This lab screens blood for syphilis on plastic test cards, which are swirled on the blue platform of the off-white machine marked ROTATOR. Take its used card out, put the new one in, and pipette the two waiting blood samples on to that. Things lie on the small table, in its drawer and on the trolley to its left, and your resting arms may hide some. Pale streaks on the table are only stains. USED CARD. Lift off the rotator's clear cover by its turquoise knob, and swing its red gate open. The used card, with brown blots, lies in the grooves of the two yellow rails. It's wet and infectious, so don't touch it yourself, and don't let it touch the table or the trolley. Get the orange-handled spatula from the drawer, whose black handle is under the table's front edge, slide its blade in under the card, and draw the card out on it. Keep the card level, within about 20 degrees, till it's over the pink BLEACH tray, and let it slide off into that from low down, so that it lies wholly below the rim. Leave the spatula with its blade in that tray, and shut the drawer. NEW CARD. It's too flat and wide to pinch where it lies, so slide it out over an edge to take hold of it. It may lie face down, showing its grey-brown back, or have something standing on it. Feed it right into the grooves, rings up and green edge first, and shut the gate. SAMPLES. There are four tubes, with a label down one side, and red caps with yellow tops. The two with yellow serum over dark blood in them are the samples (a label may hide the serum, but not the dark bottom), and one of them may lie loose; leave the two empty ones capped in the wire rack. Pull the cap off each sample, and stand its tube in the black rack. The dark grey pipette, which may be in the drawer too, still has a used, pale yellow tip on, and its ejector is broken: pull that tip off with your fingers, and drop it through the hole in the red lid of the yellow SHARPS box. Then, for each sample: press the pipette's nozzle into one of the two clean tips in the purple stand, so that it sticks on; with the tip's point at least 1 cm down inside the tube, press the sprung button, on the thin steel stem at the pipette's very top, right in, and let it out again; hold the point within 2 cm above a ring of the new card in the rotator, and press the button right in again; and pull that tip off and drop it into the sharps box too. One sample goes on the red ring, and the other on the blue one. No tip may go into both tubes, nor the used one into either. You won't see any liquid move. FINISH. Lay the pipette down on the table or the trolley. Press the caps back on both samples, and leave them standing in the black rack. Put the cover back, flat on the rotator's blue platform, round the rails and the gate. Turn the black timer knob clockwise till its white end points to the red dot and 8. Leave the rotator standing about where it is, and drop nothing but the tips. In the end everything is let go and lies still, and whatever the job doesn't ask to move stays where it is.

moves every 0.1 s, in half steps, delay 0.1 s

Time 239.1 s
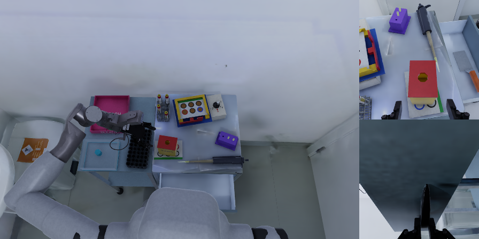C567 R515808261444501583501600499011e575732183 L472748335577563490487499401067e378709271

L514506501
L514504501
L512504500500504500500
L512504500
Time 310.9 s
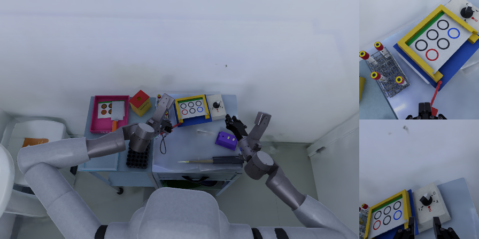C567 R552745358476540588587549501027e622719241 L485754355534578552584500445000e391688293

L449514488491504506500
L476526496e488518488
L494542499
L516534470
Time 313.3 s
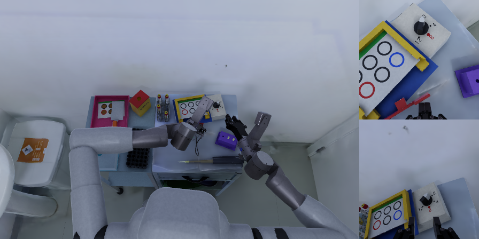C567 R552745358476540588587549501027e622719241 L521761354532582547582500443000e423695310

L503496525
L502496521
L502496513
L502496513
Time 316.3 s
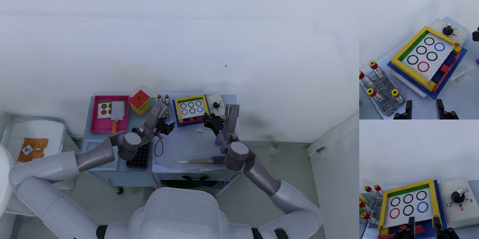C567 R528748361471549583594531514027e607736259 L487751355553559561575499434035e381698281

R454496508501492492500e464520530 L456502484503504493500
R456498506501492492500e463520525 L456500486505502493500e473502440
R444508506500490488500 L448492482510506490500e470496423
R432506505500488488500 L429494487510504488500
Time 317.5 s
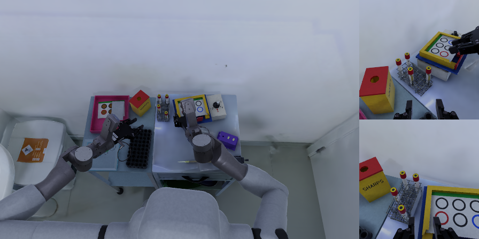C567 R496751364468556576594508534027e584742279 L456746350566538565570501429035e368691246

R456504506502490490500 L507502495
R475502503501496494500 L505502495
R482506507502498498500 L503502496
R486514510500498498500
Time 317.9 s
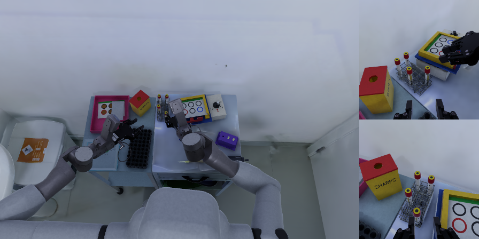C567 R489752364466557575592503539027e578742282 L457746350566538565570500428035e368692246

R488516508
R489510506501498496500
R489510506
R489510506e488506500
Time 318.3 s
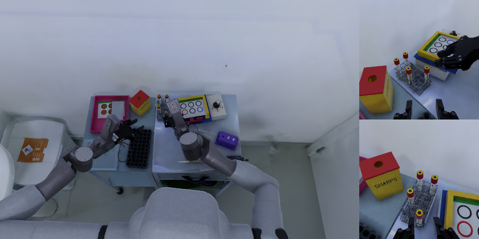C567 R487755366466557575592501540027e577741283 L457747350566538565570500428035e368692246

R491510506e488506498
R491512504500498498500
R495508503
R496502501
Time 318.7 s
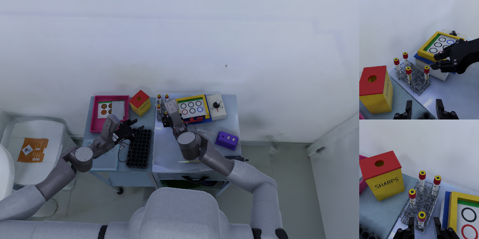C567 R485757367466557575591500541027e576742283 L457747350566538565570500428035e368692246

hold
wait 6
R496518511
R490534522
R489542524
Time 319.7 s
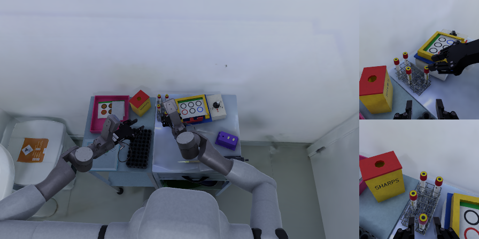C567 R484759368466557575591500541027e575742284 L457747350566538565570500428035e368692246

R489536526
R493520517500500500473
R499506506500500500473
R498500500500500500486
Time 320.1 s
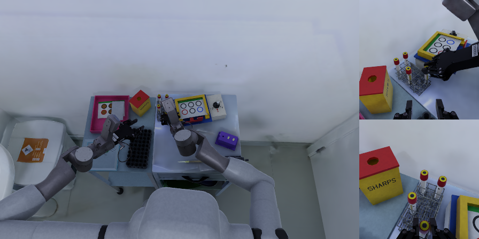C567 R482765372466557575591500541015e573741285 L457747350566538565570500428035e368692246

R500500500500500500486
R500500500500500500486
R500470500
R500440500
R496418501
R496418501
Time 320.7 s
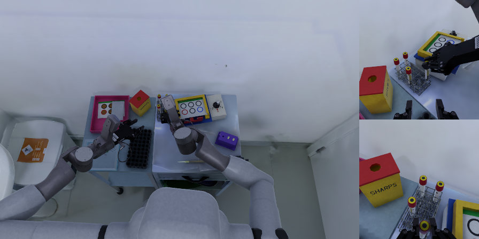C567 R483758372467558575591499541014e572740286 L457747350566538565570500428035e368692246

R496450499e487498506
R475472481502494502490e486504499 L519508510503500496500
R462488464498490502490 L533514518505500495500
R456486461500488502490 L534520517
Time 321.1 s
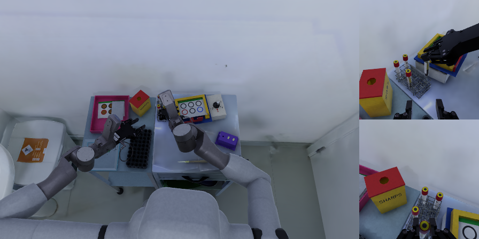C567 R480749371465557574590500543014e569739288 L459747351567535565570500428035e368692248

R474492477500494500490 L519512510
R479496480 L511508508
R477494479500496500490 L508506510
R475494479e497492507 L511506508
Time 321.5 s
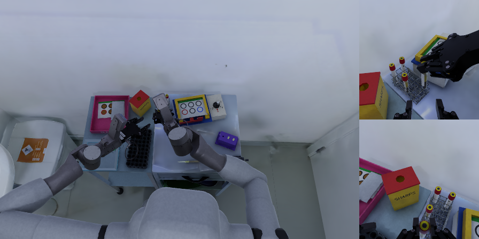C567 R475747366462557573589500546014e567740288 L463749353567535565570500428035e369695253

R481496482e498490510 L509504508
R486492487 L507504507
R486494489500496500490 L505504507
R486494489 L503504505
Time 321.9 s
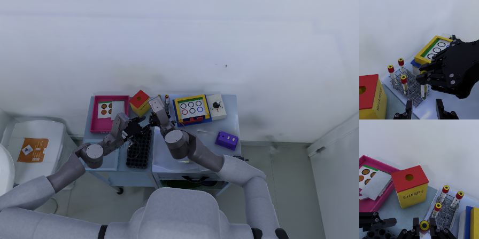C567 R472747363461557572588500547014e565739289 L465750355568535565569500428035e370696256

R486494489 L503504505
R486494487 L505504507
R490498490 L503502505
R495500495e505494505
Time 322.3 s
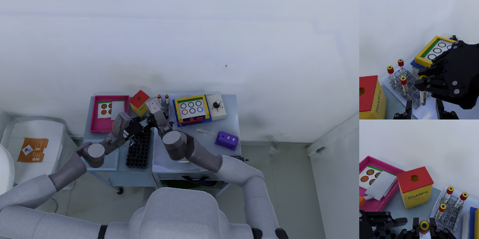C567 R469745362461557572588500548014e564739290 L466751356568535565569500428035e370696257

R499502496e505494505
hold
hold
hold
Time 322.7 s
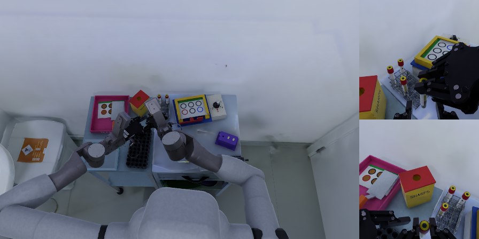C567 R469746361460557572587500549014e564738290 L466751356567535565569500428035e370697258

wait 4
L512506510
L522514523
L530516526
L528516526
L518508514500500498465
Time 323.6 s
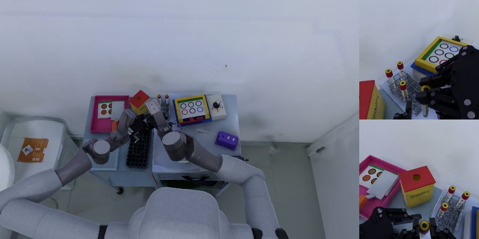C567 R469746361460557572587500549014e564738290 L470753360567535565570500428035e372699263

L506502503500500498465
L500500500500500500478
L498500502500500500489
L498500502502500500489
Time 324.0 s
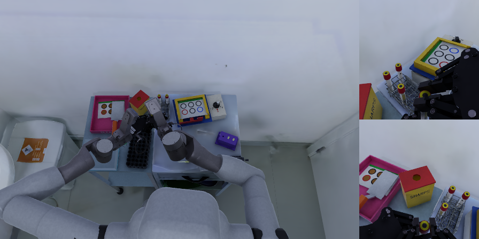C567 R469746361460557572587500549014e564738290 L472754361568534565570500428011e373700265

L498500502502500500489
R500484500
R500470500
R498458502e497480518
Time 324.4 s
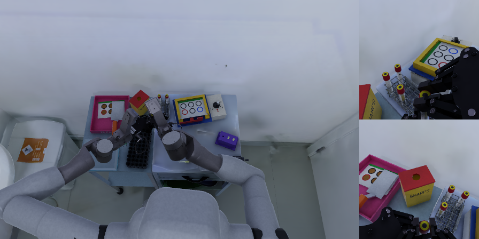C567 R469745361461558571587500548014e564738291 L472754361568534565569500428011e373700265

R496452501e498476522 L496504501
R509496496502490500490 L482508488500490500490
R519540487502482500490 L470514474500482500490
R535568486500482498490 L468518463498478500490
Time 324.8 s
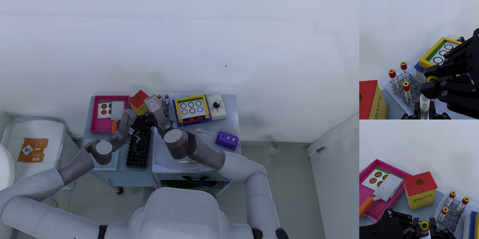C567 R469741360456557570585500553014e567735293 L468755361564534570574501432011e373700264

R525548488498490498490 L485512473498488498490
R518548491498492498490 L487512473498490498490
R507558485500486500490 L473514472500482500490
R516578483500486498490 L470520466498480500490
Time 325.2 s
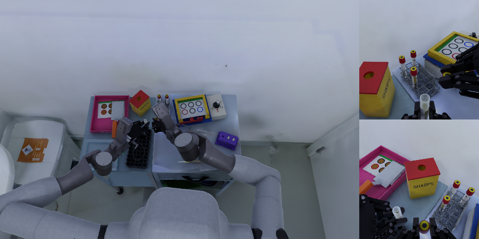C567 R473751357449557565579500561014e578735289 L462757356554533577582501443011e371699259

R512552488500492498490 L484514475498488498490
R512554490498494498490 L499522485
R507560487500492500490 L505530495
R513574484498492498490 L505538497
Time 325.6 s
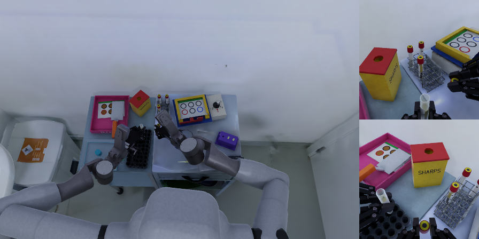C567 R474762354444556561574500567014e585735286 L459761352548533581586500449011e371700257

R510554488498494498490 L503526496
R509544496e503512484 L503512496
R504540499e497516485 L505502497
R502540498 L504500499
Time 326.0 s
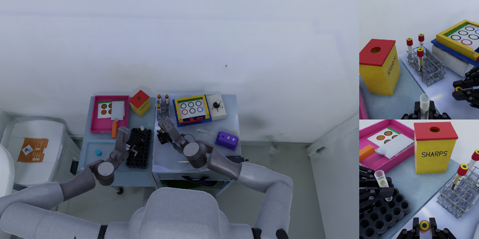C567 R476773352443557559572499570014e588736283 L459766352548534581586500449011e371702259

R500530498 L504500499
R498524498 L505498497
R498520498 L507498497
R498518500 L504500499
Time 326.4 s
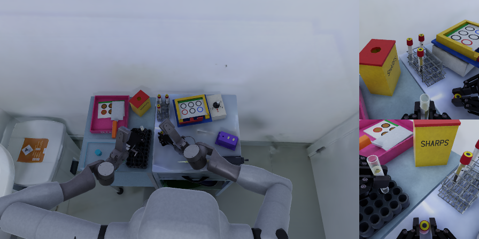C567 R477778352443557559572500569014e587738281 L459766352548534581586500449011e371702259

R498518500
R498516500
R498516498
R498512498
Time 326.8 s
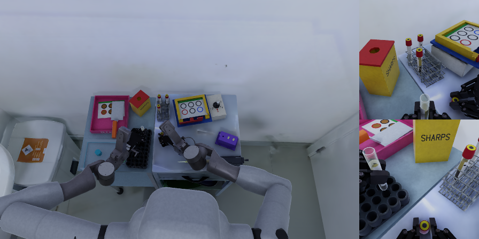C567 R477781352443557559572500569014e587738281 L459766352548533581586500449011e372702259

R498506500
hold
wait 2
R498500500500498500516 L502510498
R498500500500498500516 L502520498
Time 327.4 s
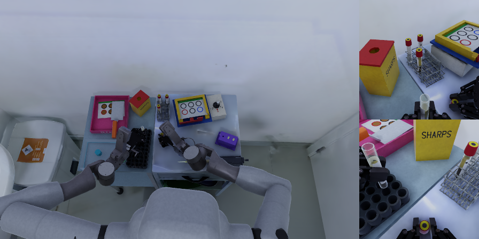C567 R476782352443557559572500570015e587738281 L460766352548533581586500449011e372702260

R500500502500500498513 L500528498
L498528500
L500530500
L500530500
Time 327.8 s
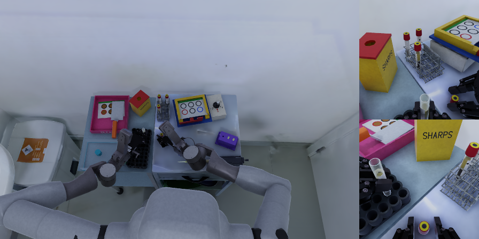C567 R476782352443557559572499570029e587738281 L460771352549533581586500449011e373704261

R504472501 L498518500
R506442501 L498506500
R505418507
R503448505
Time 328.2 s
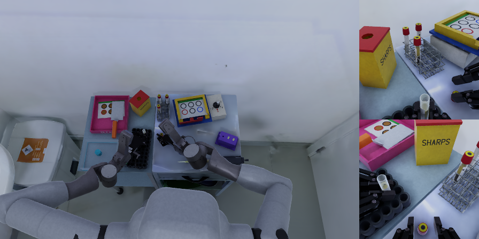C567 R477776352443558558571499570029e588737282 L460774352549533581586500449011e373705262

R501460527
R504460545
R503444562
R502460543e489492514
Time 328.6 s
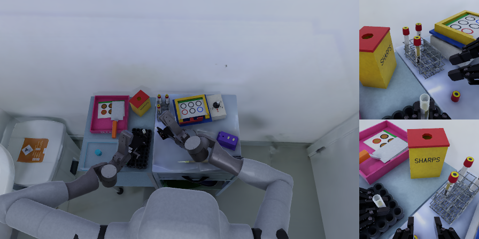C567 R477767358443558558571499570029e587734285 L460774352549533581586500449011e373705262

R502462541e489492514
R504464542
R504460545
R503468537
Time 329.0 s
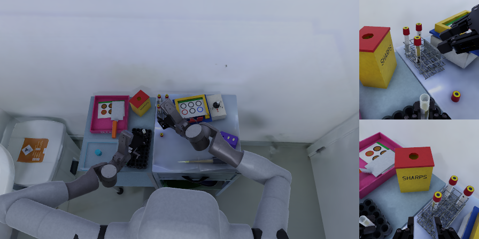C567 R478760366443558559571499570029e585731289 L460774352548533581586500449011e373705262

R503476529
R501486515
R497496514500500502500
R495504515
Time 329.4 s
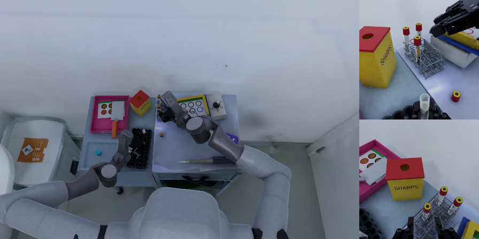C567 R478756371443557559571499570029e584729292 L460774352548533581586500449011e373705262

R497504518
R495502513
R493502513
R495502515
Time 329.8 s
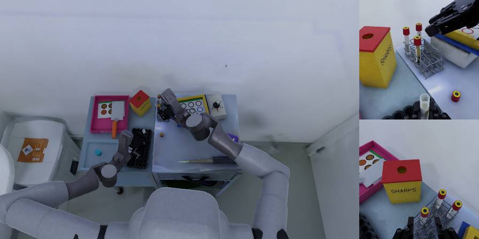C567 R478757374443557559571500570029e583728293 L460774352548533581586500449011e373705262

R495502515
R496500509
hold
hold
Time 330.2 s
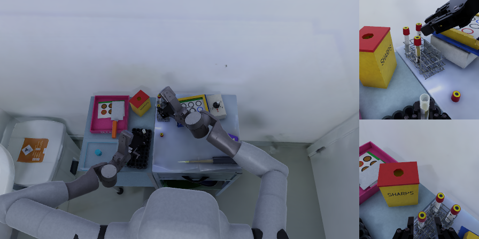C567 R477757377443557559571500570029e581728294 L460774352548533581586500449011e373705262

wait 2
R492516509 L500500500500500500519
R485534515 L500500500500500500520
R480542519 L500500500500500500515
R478540518
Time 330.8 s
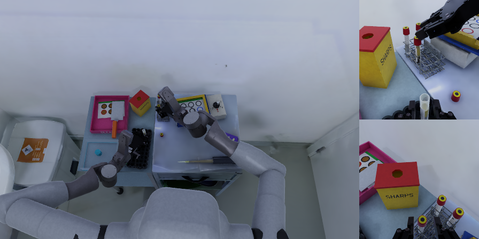C567 R475761379443557559571500570029e579728294 L460774352548533581586500449028e373705262

R488524510498500500471
R497508504498500500471
R500498502500502500484
R500498500500500500486
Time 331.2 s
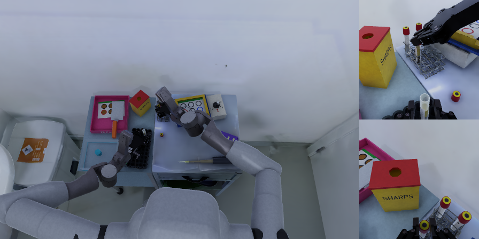C567 R473765381443557559572500570015e576728295 L460774352548533581586500449029e373705262

R498500498500500502486
R500500498500500500486
L494472491
L487444481
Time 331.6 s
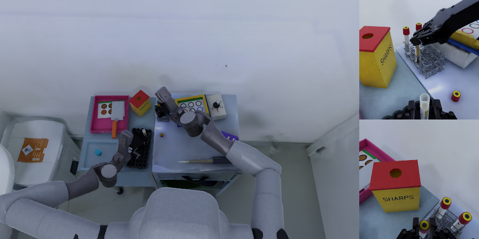C567 R473765381443557559572500570015e576729295 L460773351548534581586500449029e373705262

L492452488
L492450488
L489440482
L492450488
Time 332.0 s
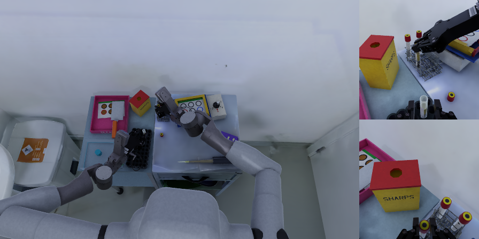C567 R473765381443557559571500570015e576728295 L457764348548534581586500449029e370700256

R500470500 L498478498
R500440500 L500494500
R497418504 L500496502
R499420504 L502496502
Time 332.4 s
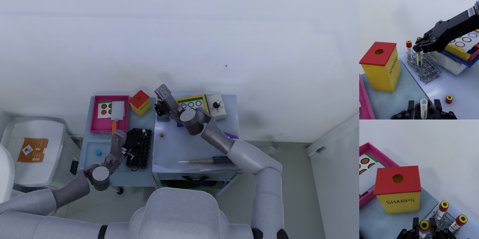C567 R473758380443558558572500570015e576727296 L457760346548534581586500449029e369697252

R493444474 L514486513500510500506
R486466446e499528484 L526476523502518500506
R482484433e496536477 L525468531504518501500
R481488437 L518474524502516500500
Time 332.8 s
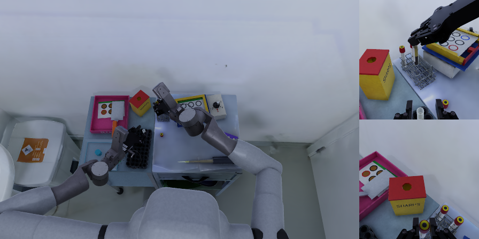C567 R472748374444558559572499569015e576728296 L460757349555534576581499442034e369697253

R482490446 L511476518502514500500
R485494452 L506482513502512500500
R489494463 L504484511502510500500
R489494470e504498499 L502488509500508500500
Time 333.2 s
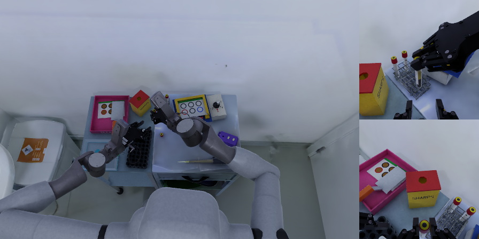C567 R470746364443557559572499569015e576732293 L463753351563534570575500433035e369696254

R490494478e507492503 L502490509
R496496491 L506492511502504500500
L510496510
L510496512500504500500
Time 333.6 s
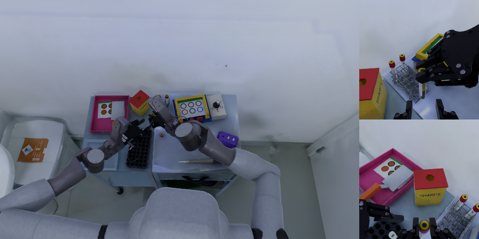C567 R469746361443558559571500570015e576732293 L464752353565534568572500431035e370696255

L512496512500506500500
Re511486508 L510494514
Re511482508 L506496509
L505498505
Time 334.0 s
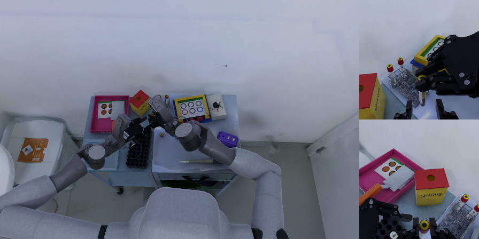C567 R468746361443557559571500570015e577731293 L466752355567534566570500429035e370697257

L502498502
hold
hold
hold
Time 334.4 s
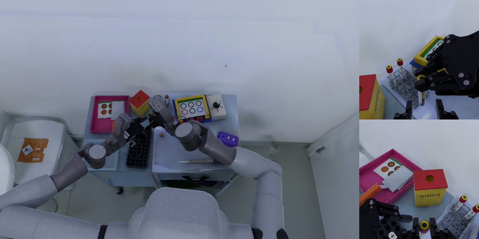C567 R468745361443557559571500570015e577730294 L466752355567534566570500429035e370697258

hold
hold
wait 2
L512502514
L521504528
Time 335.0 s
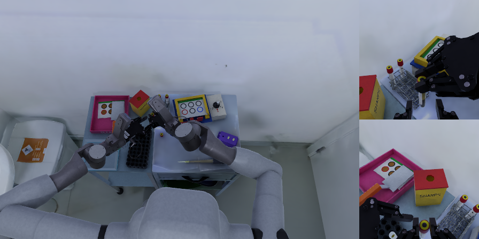C567 R468746361443557559571500570015e577730294 L467752356567534566570500429035e371697258

L529506530
L529510528
L517508516500502500465
L505504505500502500465
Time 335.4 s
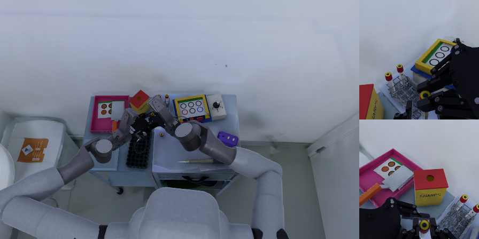C567 R468746361443557559571500570015e577730294 L471753361567534566570500428028e373700265

L500502500500500500479
L500500500500500500489
L500500500500500500489
L500500500500500500489
R500486498
R500470498
